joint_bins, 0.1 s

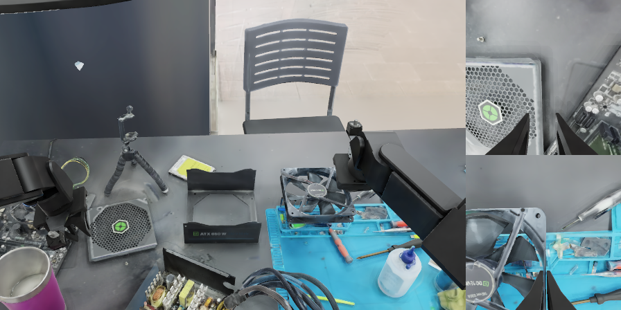R joints -57 37 60 -69 -64 -24 71, 581 -311 104, 28 0 -96, 1 -100 0, 3. L joints 78 -35 -115 64 -44 -27 49, 510 252 32, -7 -28 -96, -27 93 -25, 25. Camera 12 -26 761, 71 -4 -70, -2 -100 4

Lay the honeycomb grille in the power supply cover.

128 128 128 128 128 128 128 0 128 128 127 128 129 128 128 66
